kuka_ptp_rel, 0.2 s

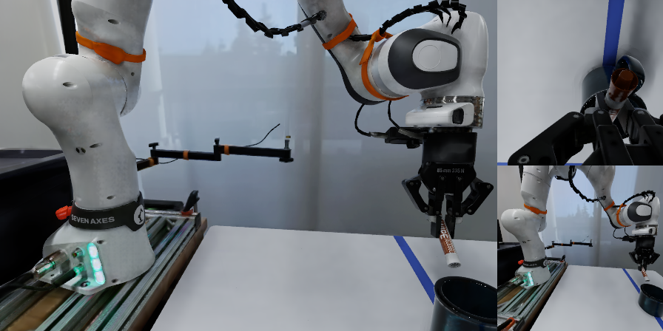R joints 11 20 -3 -117 -16 136 108, 588 39 161, 0 -21 -98, 100 1 0, 17. Camera 350 -485 418, -17 95 -28, 99 17 -1

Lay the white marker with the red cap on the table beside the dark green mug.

PTP_REL {A1 4.71, A2 1.00, A3 -0.29, A4 -1.61, A5 -6.10, A6 -0.90, A7 9.34}
GRIP(0.0)
